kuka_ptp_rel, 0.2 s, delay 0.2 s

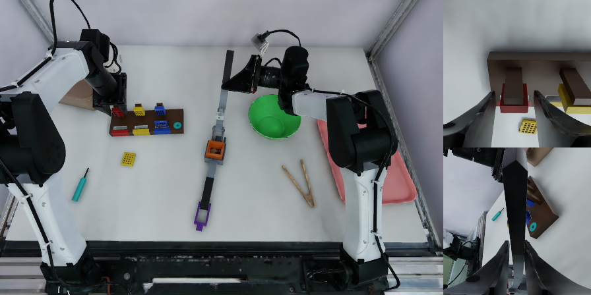R joints 13 137 90 47 -66 53, 489 -22 139, 18 98 -1, 60 -12 -79, 12. L joints -1 126 104 -54 -2 -4, 452 306 62, 25 3 -97, 8 -100 -1, 42. Camera 1 4 715, 44 -2 -90, 0 -100 2

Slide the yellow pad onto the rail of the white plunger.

R: GRIP(0.0)
L: PTP_REL {A1 -0.49, A2 -1.93, A3 1.45, A4 -3.40, A5 -0.13, A6 -0.47}
L: GRIP(42.9)
